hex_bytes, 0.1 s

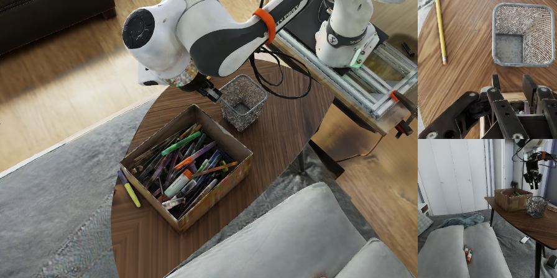R 12 918 597, 36 90 22, 69 -10 -72, 33. Camera 1075, 1 89 46, 100 -1 0

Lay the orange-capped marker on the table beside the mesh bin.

76A83C7EA81A7507F89F1
